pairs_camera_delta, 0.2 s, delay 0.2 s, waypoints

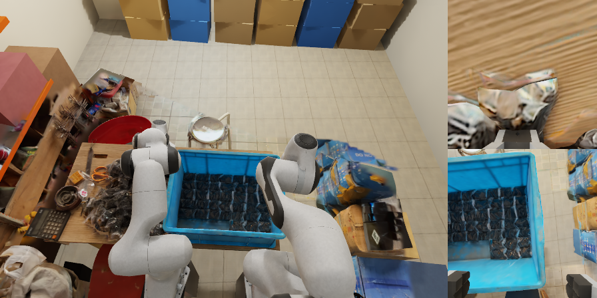R 229 125 994, -5 53 85, 99 16 -4, 78. L -384 71 1538, -14 76 63, 94 31 -17, 0. Camera 1382, 3 -53 -85

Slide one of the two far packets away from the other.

L: position x=+1 y=+4 z=+13 rotation rx=+1.0 ry=+0.3 rz=-0.7
